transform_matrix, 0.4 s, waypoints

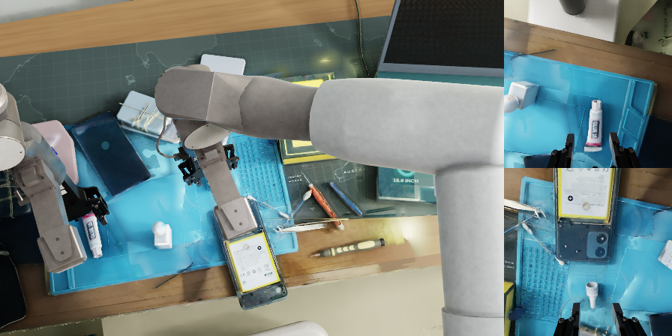R 440 -46 64, 0 -2 -100, -12 99 -2, 39. L 408 161 68, -26 -9 -96, -17 98 -4, 44. Camera 136 -36 969, 31 -8 -95, -25 -97 0
right matrix: -0.993 -0.115 0.002 0.440 -0.115 0.993 -0.016 -0.046 0.000 -0.016 -1.000 0.064; gripper: 0.039
left matrix: -0.950 -0.167 -0.264 0.408 -0.149 0.985 -0.088 0.161 0.275 -0.044 -0.960 0.068; gripper: 0.044

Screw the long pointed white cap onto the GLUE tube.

right matrix: -0.986 -0.166 -0.005 0.443 -0.166 0.986 -0.011 -0.049 0.007 -0.010 -1.000 0.063; gripper: 0.040
left matrix: -0.962 -0.100 -0.255 0.411 -0.096 0.995 -0.029 0.165 0.257 -0.004 -0.966 0.065; gripper: 0.043
